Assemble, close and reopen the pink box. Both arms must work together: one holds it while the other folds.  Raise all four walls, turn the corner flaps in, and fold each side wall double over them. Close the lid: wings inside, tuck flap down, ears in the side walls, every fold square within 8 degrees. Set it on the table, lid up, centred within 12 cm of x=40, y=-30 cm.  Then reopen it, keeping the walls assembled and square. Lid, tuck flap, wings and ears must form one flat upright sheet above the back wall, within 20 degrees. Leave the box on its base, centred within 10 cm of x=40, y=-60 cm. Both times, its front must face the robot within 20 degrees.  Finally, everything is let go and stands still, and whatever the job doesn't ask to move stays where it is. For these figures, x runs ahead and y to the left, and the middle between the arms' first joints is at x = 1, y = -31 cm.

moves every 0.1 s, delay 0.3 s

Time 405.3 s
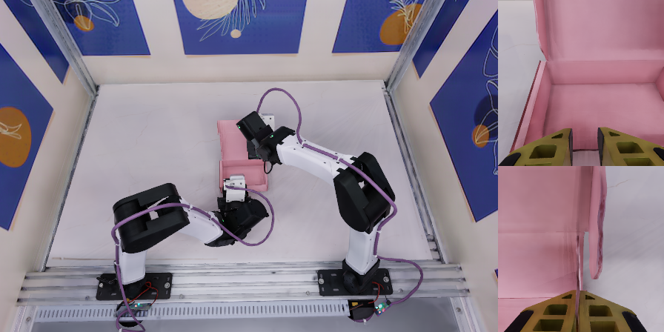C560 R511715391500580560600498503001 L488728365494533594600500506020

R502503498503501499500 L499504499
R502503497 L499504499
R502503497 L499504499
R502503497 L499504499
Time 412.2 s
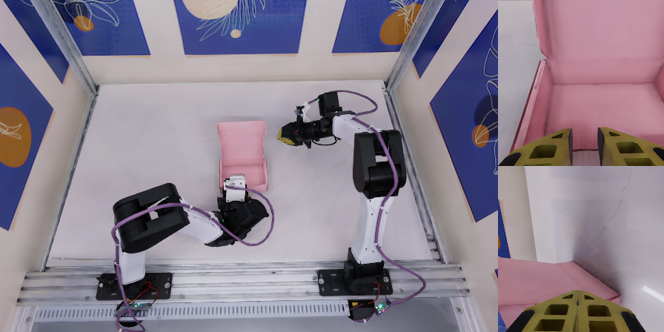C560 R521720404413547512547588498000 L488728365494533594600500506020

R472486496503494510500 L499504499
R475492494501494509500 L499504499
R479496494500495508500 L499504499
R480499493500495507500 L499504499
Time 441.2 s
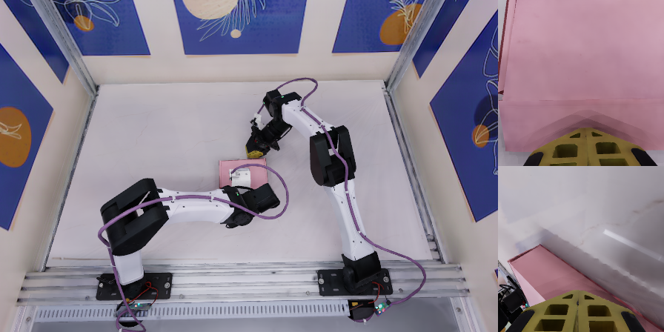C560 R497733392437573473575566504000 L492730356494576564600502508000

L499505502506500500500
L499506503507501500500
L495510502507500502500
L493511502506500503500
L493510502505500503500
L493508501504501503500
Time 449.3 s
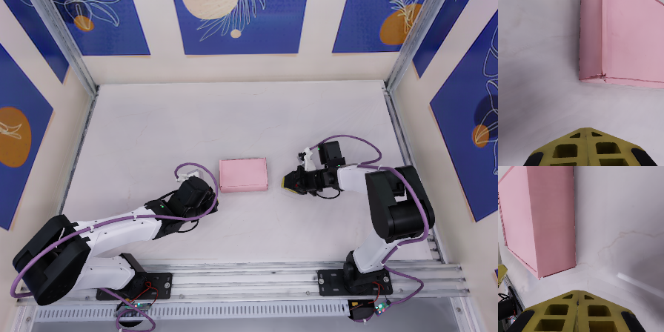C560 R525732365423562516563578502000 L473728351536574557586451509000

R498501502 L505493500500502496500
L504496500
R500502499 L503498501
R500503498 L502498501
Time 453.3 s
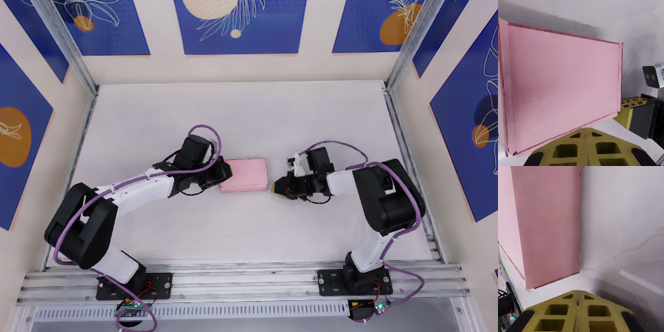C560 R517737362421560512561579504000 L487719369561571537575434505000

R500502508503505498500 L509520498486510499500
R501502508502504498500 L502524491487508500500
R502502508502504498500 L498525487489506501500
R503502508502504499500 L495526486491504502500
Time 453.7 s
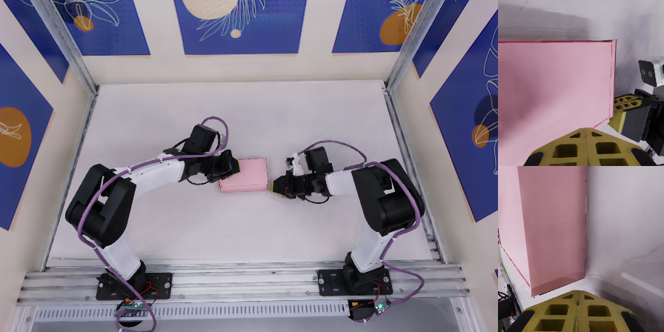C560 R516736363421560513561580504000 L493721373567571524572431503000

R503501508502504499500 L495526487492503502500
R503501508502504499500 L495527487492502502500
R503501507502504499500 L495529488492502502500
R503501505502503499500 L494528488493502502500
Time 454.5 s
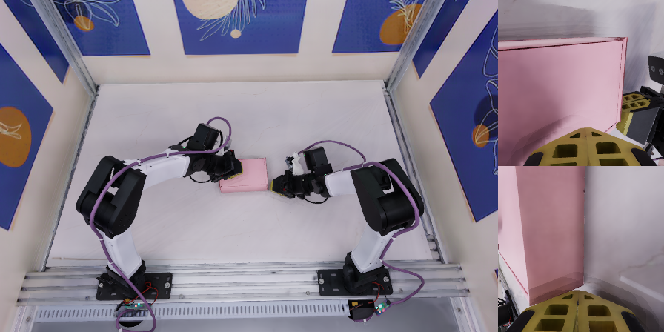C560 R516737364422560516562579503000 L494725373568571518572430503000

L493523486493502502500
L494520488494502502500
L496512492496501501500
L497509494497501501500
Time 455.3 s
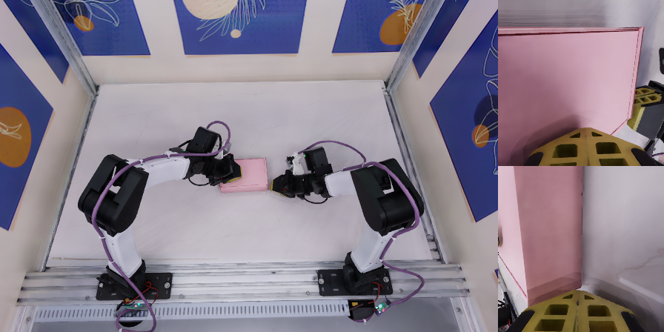C560 R516737365422561517562578503000 L494728371569571515571430504000

L497509495497500503500
L497509495497500503500
L497508495497500503500
L497508495497500503500
L497509495497499503500
R498497498 L497509495497499503500
R497495497 L497508495497499503500
R496495497 L497508495497499503500
R495495498 L497509495497499503500
R494495499 L497509495497499503500
R494496500 L497508495497499503500
R494496501 L497509495497499503500
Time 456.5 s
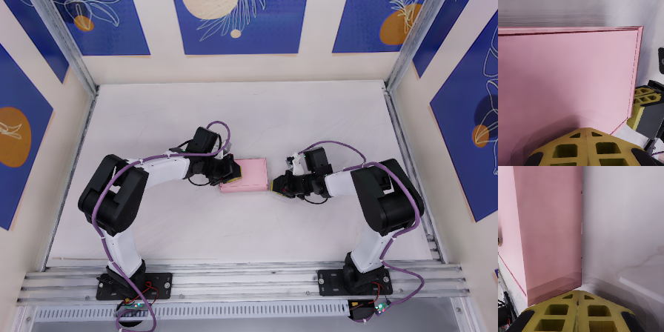C560 R516737364422561517562579503000 L494728371569570515571429503000

R494495502 L497509495497499503500
R495495502 L497508495497499503500
R496495503 L496508495497499503500
R497495504 L497509495497499503500
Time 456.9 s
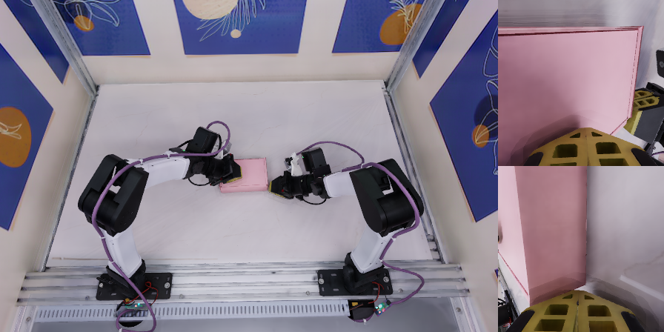C560 R515737363422561516562578503000 L494728371569570515571429503000

R497495504 L497509495497499503500
R497495504 L497509495497499503500
R497495504 L497509495497499503500
R497494503 L497508495497499503500
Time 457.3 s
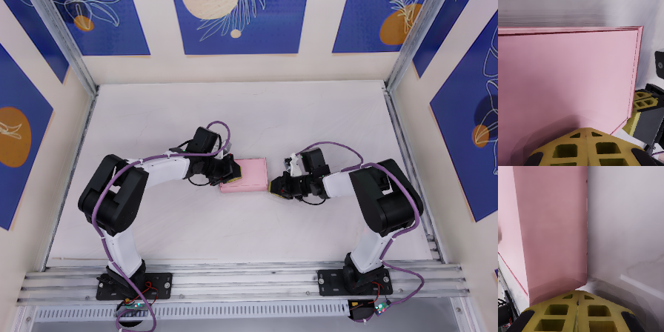C560 R514737363422561515562578502000 L494728371569570515571429503000

R497494503 L497508495497499503500
R497494503 L497509495497499503500
R497495503 L497508495497499503500
R497495502 L497508495497499503500
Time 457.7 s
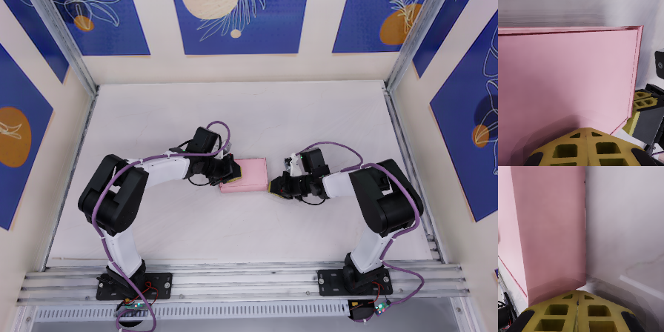C560 R514737363423562516563578501000 L494728371569570515571429503000

R497495502 L496508496497499503500
R497495502 L496508496497499503500
R497495502 L496508496497499503500
R497496502 L497508495497499503500
R498496501 L497508495497499503500
R498497500 L497508495497499503500
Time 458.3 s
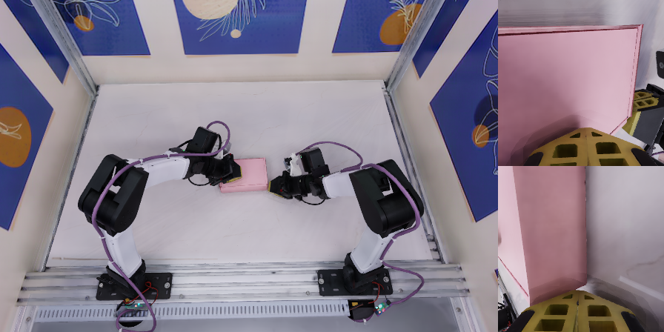C560 R514737364423562517563578502000 L494728371569570515571429503000

R498498500 L496508496497499503500
R499499499 L496508496497499502500
R499499499 L496508497497499502500
L497508496497499502500
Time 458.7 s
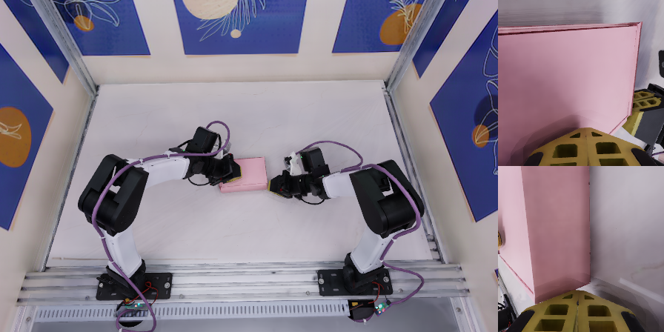C560 R514737364423561518563578503000 L494728371570570515571429503000

L497508495497499503500
L497508495497500503500
L496508496497499502500
L496508496497499502500
L497507496497499502500
L497508495497500503500
L497508495497500503500
R499500498 L497508496497499502500
R499500496 L497508496497499502500
R499500494 L497507496497499502500
R500499492 L497508495497500503500
R500499490 L497508495497499503500
R500499488 L497508496497499502500
R500501487 L497508496497499502500
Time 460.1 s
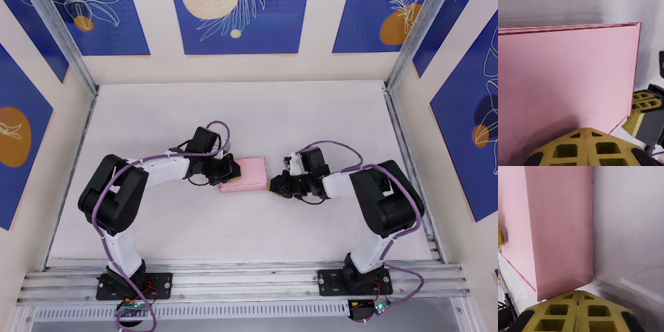C560 R514736364423561518562578503000 L494728372570570515571429503000

R503504487497502498500 L496508496497499502500
R510513489494504496500 L497508495497499503500
R513519490493505494500 L497508495497499503500
R513520492493505494500 L497508495497499503500
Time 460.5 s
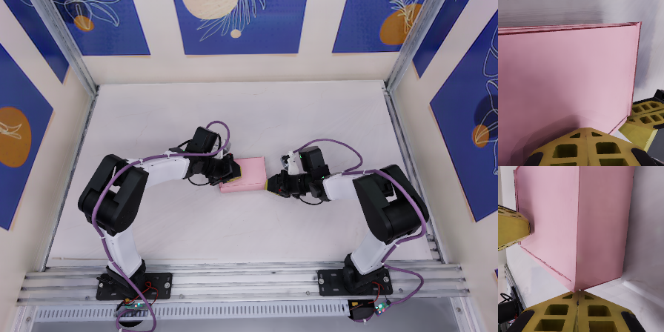C560 R511731362419556517558581510000 L494728372570570515571429503000

R513520492493505494500 L496508496497499503500
R513520493493505494500 L496508496497499502500
R513520493493505494500 L496507497497499502500
R512518495494505494500 L497508496497499502500
R509514498495505494500 L497508495497500503500
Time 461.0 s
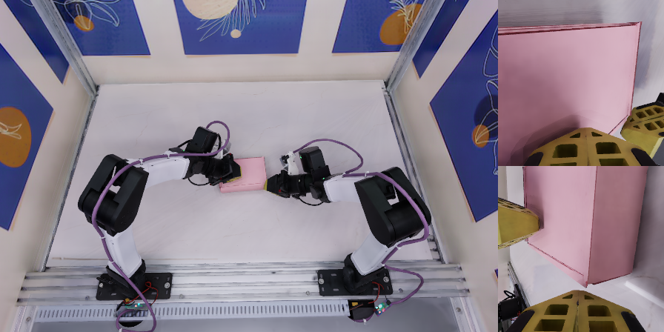C560 R511730361418555517557581510000 L494728372570570515571429503000

R507511499496504495500 L497508495497500503500
R506509499497503496500 L497508496497499502500
R504507498497501497500 L497508496497499502500
R503505498 L497508496497499502500
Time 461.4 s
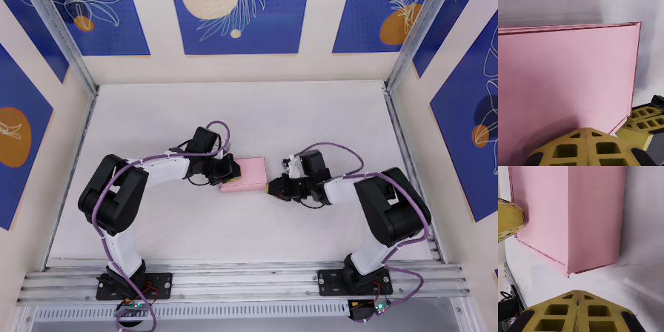C560 R512733360420558517560580507000 L494728372570570515571429503000

R502503498 L497508495497499503500
L497508495497499503500
L496508495497499503500
L496508496497499503500
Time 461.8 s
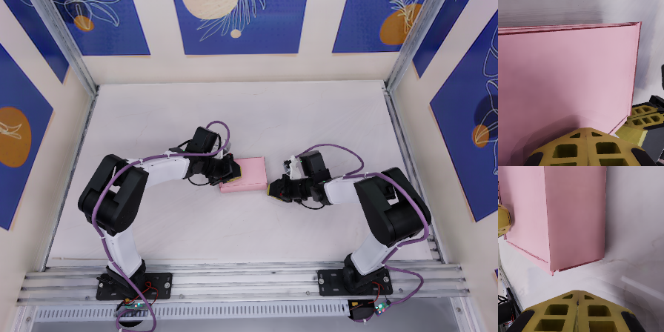C560 R513734359422561517562578503000 L494728372570570515571429503000

L496508496497499502500
L496508496497499502500
L497508496497499502500
L497508495497499503500
L497508495497499503500
L496508496497499503500
L496508496497499503500
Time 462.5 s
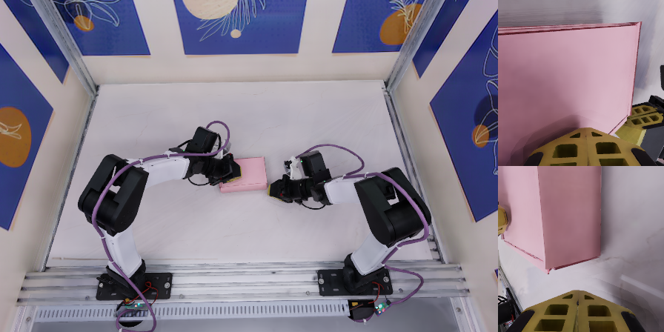C560 R514735359423561517562578503000 L494728372570570515571429503000

R499498498507501496508 L496508496497499502500
R499496496513503491508 L496508496497499502500
R501494494519504487512 L496509495497499502500
R500489496524505486508 L497509494497500503500
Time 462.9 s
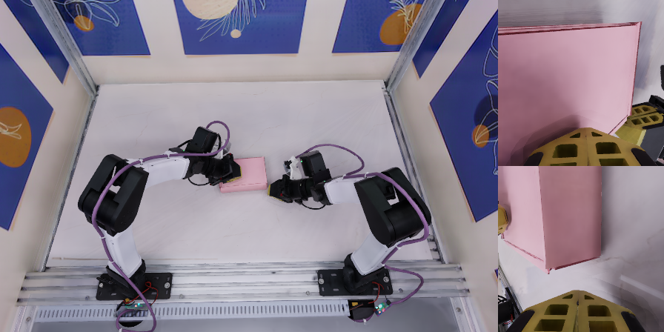C560 R514735359423561517563578503001 L494728372570570515571429503000

R502487501527506485511 L496510494497500503500
R503488504528508485507 L496510494497499503500
R501490510528508485510 L496510495497499503500
R499492517528509486507 L495511494497499503500
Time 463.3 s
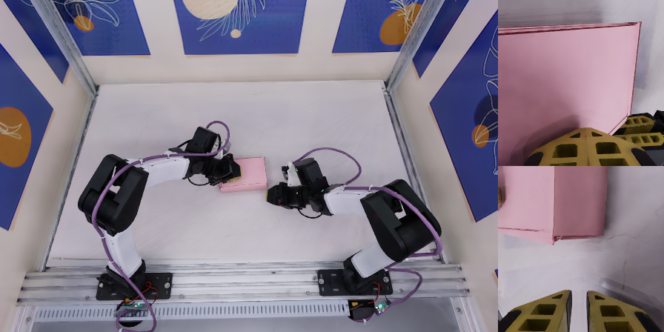C560 R514735355431568526572568513014 L494728372570570515570429503000

R498492522528509486510 L495511494497499503500
R498493523528509487506 L495512494497499503500
R498494521527509487509 L495512494497499503500
R499494520526509488507 L494512494497499504500
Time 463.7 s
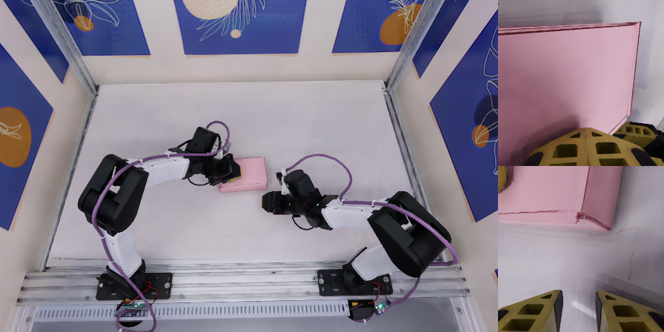C560 R513735353443571542582551525027 L494728372570570515570429503000

R500491518522508492500 L494512494497499504500
R500490518522508493507 L495512494497499504500
R499491517522508492506 L495512494497499504500
R498491513520506493500 L495512494497499504500
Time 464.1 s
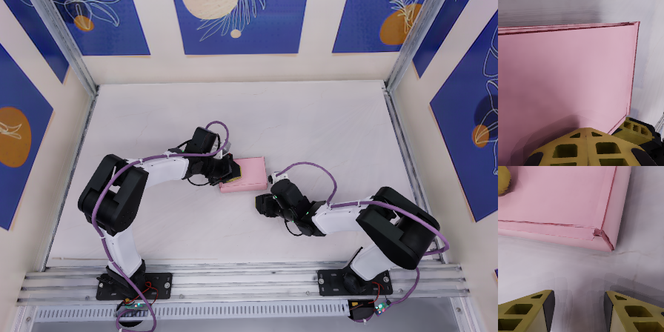C560 R511737356455568557589533532037 L494728372571569515570428503000

R500490511515506497500 L495512494497499504500
R502490509510505500500 L495512494497499504500
R502490507508505501500 L495512494497499504500
R500490505506504502500 L495512494497499504500
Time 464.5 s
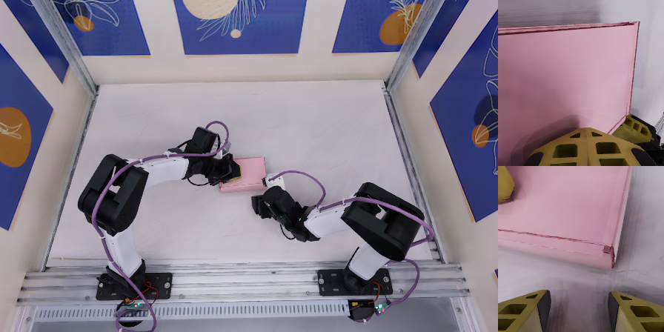C560 R510737359462562569592519534043 L494728372571569515570428503000

R500491504505503502500 L495512494497499504500
R499493503504502502500 L495512494497499504500
R500495502503501502500 L495512494497499504500
R499497501 L494512494497499504500
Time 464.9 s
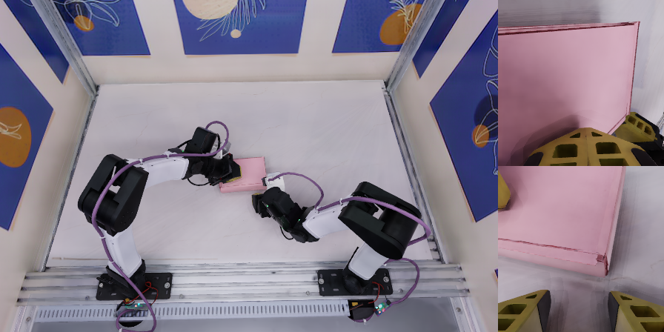C560 R510736360465560572593516532043 L494728372571569515570428503000

L495512494497499504500
L495512494497499504500
L495512494497499504500
L495512494497499504500
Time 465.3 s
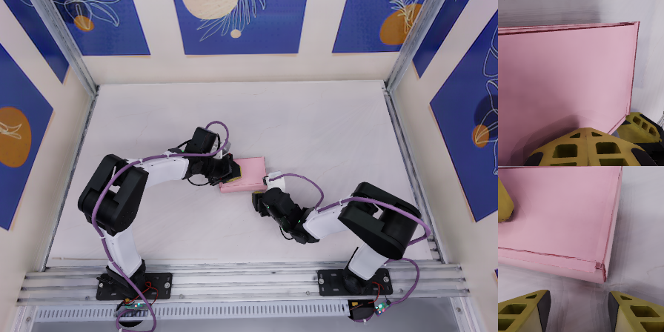C560 R510735361465557575594516531043 L494728372571569515570428503000

L495512494497499504500
R499502500 L495512494497499504500
R498502502 L495512494497499504500
R497502504 L495512494497499504500
R496501505 L495512494497499504500
R494498507 L495512494497499504500
R493497509 L495512494497499504500
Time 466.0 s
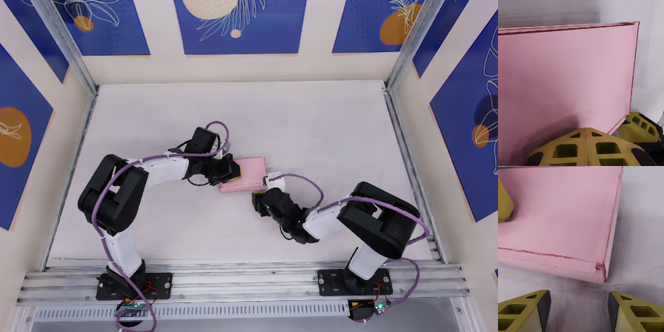C560 R510735361466557575594516531043 L494728372571569515570428503000

R492494508 L495512494497499504500
R491492508501500503500 L495512494497499504500
R492492507501500503500 L495512494497499504500
R492492507501500503500 L495512494497499504500
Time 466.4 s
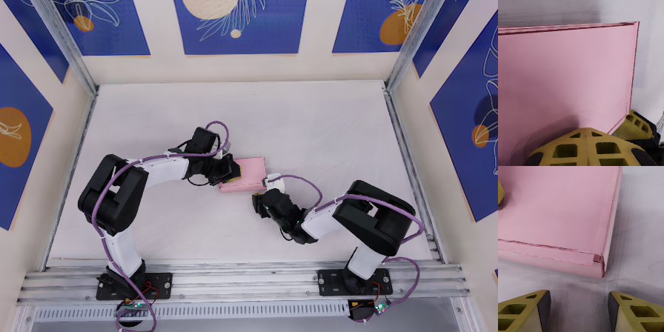C560 R511737361467558574594514531043 L494728372571569515570428503000

R493493507501500503500 L494512494497499504500
R493492507501500503500 L495512494497499504500
R494493506 L495512494497499504500
R497496504 L495512494497499504500
R499499501 L495512494497499504500
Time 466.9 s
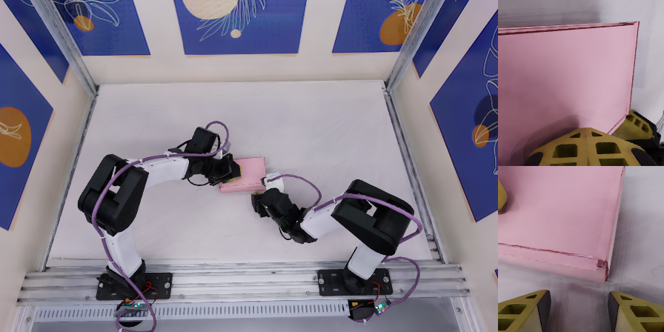C560 R510737362466558574594514532043 L494728372571569515569428503000

L495512494497499504500
L495512494497499504500
L494512494497499504500
L495512494497499504500
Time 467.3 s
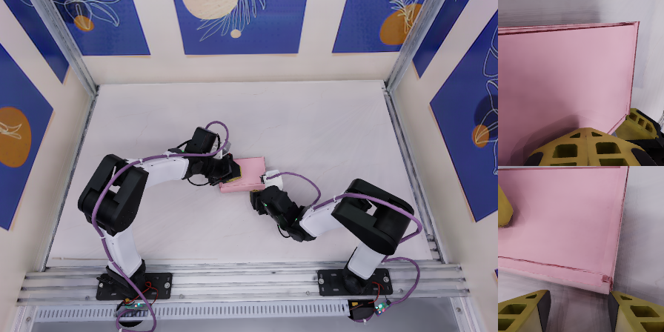C560 R509735363465557575594516531043 L494728372571569515569428503000

L495512494497499504500
L495512494497499504500
R501499500 L495512494497499504500
L495512494497499504500
R502499500 L495512494497499504500
R503498500 L495512494497499504500
R503498501 L494512494497499505500
R502498501 L495512494497499504500
R501498501 L495512494497499504500
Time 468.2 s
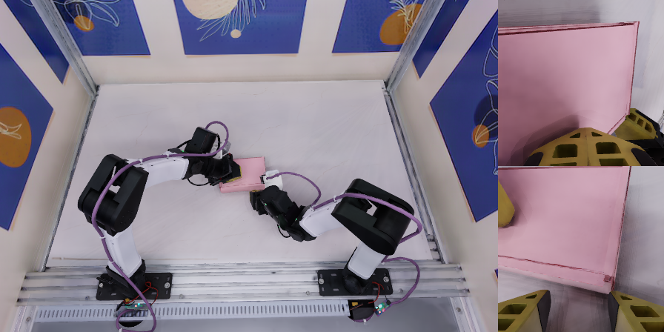C560 R509736363465557574593516532043 L494728372571569515569428503000

R501498501 L495512494497499504500
R501498501 L495512494497499504500
R501498501 L495512494497499504500
R500498500 L495512494497499504500
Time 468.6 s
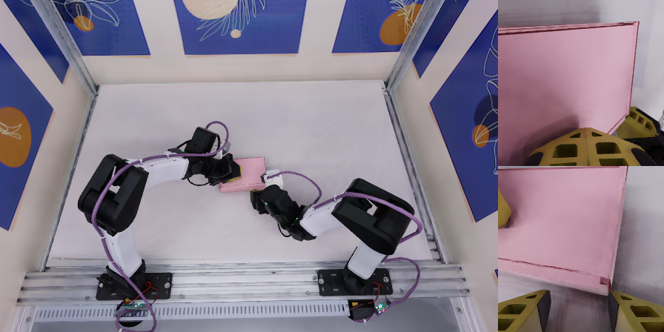C560 R509736363465557574593516531043 L494728372571569515569428503000

R500498500 L495512494497499505500
R500498500 L495512494497499504500
R500498500 L495512494497499504500
R500498500 L495512494497499504500
R500498500 L495512494497499505500
L495512494497499505500
L495512494497499504500
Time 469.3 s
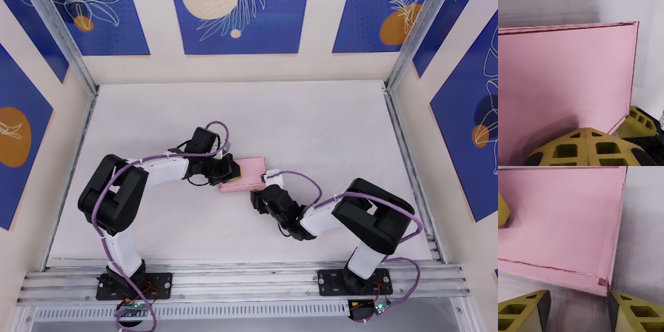C560 R509736364465557574593516532043 L494728372571569515569428503000

L495512494497499504500
L495512494497499504500
L495512494497499504500
L495512494497499504500
L495512494497499505500
R499501499 L495512494497499505500
R498501499 L495512494497499504500
R496500499 L495512494497499504500
R496500500 L495512494497499504500
R495501500 L495512494497499504500
R494501500 L495512494497499504500
R495501499 L495512494497499505500
R495502500 L495512494497499504500
R496502500 L495512494497499504500
R496502500 L495512494497499504500
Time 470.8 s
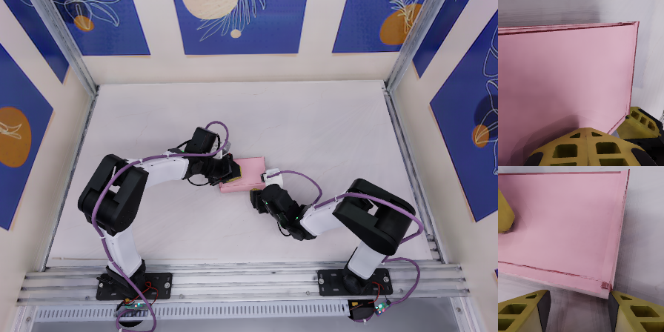C560 R509735364464556575593517532043 L494728372571569515569428503000

R496502500 L495512494497499505500
R496502500 L495512494497499505500
R496502500 L495512494497499504500
R497502500 L495512494497499504500
R497501499 L495512494497499504500
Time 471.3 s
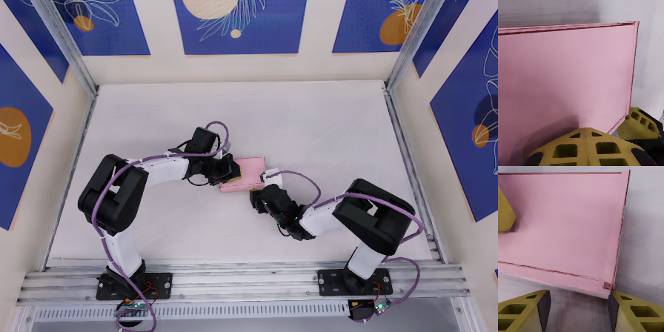C560 R508735364465556575594515532043 L494728372571569515569428503000

R497501499 L495512494497499504500
R497501499 L495512494497499505500
R498501499 L495512494497499505500
R498500499 L495512494497499504500
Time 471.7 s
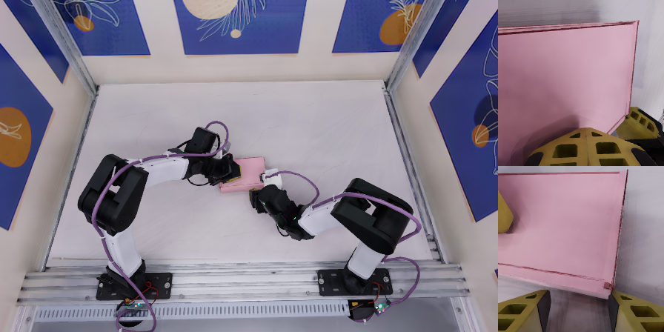C560 R508735364467556576594515530043 L494728372571569515569428503000

R498500499 L495512494497499504500
R498500499 L495512494497499504500
R498500499 L495512494497499504500
R498500499 L495512494497499505500
R498500499 L495512494497499505500
R498500499 L495512494497499504500
R498500499 L495512494497499504500
R498500499 L495512494497499504500
R497500498 L495512494497499504500
R497500497 L495512494497499504500
R497500495 L495512494497499505500
R497500493 L495512494497499505500
R498500492 L495512494497499505500
R498499490499499501500 L495512494497499504500
R498498488498499501500 L495512494497499504500
R498498488 L495512494497499504500
R498498489 L495512494497499504500
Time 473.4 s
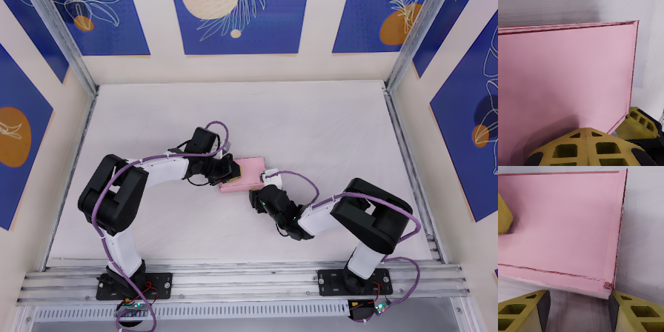C560 R508735364467556576594516530043 L494728372571569515569428503000

R498498490 L495512494497499504500
R498498490 L495512494497499504500
R498498490 L495512494497499505500
R498498490 L495512494497499505500
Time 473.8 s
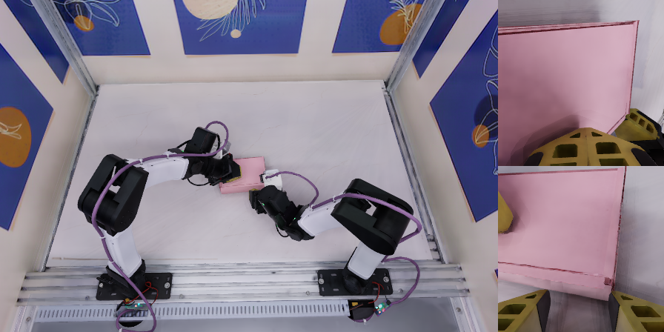C560 R508735363467557576594516529043 L494728372571569515569428503000

R498498492 L495512494497499505500
R498499494 L495512494497499504500
R498499496 L495512494497499504500
R498499497 L495512494497499504500
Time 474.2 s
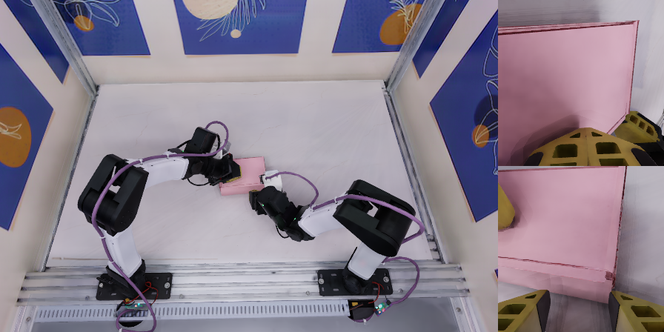C560 R508735362468558575594516529044 L494728372571569515569428503000

R498499497 L495512494497499504500
R498499497 L495512494497499504500
R498499498 L495512494497499504500
R498500499 L495512494497499505500
